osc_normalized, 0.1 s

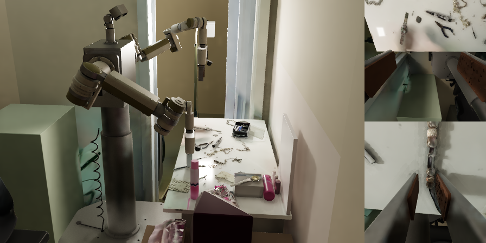R 372 -15 23, 1 0 -100, 12 -99 0, 22. L 404 373 374, -2 0 -100, -2 -100 0, 84. Camera 523 -1775 890, -10 93 -34, 99 11 0

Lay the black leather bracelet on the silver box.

[-0.003, 0.006, -0.019, 0.000, 0.000, 0.000, 0.48, 0.000, 0.000, 0.000, 0.000, 0.000, 0.000, -1.00]
